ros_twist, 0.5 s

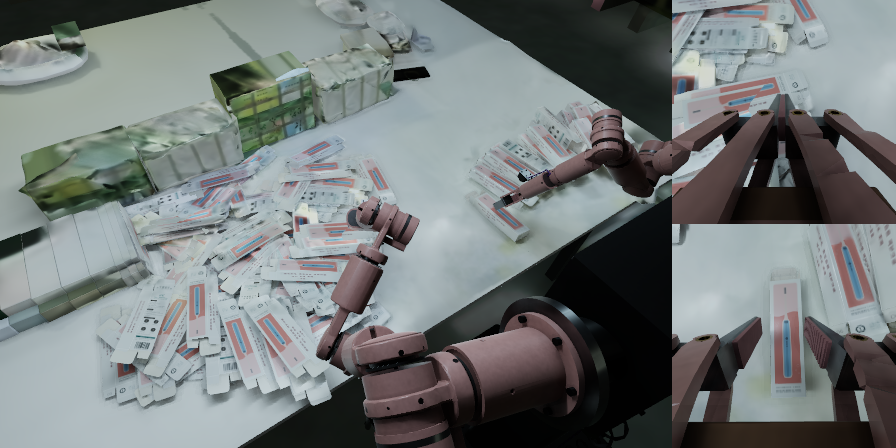R 381 -253 72, 47 7 -88, -3 -100 -9, 47. L 502 137 82, 47 -32 -82, -57 -82 -1, 0. Camera -84 573 962, 55 -33 -77, -51 -86 0

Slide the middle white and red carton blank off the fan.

right_twist: {linear: {x: 0.001, y: -0.001, z: 0.018}, angular: {x: 0.00, y: 0.00, z: 0.00}}
right_gripper: {position: 0.045}
left_twist: {linear: {x: 0.000, y: 0.000, z: 0.000}, angular: {x: 0.00, y: 0.00, z: 0.00}}
left_gripper: {position: 0.000}
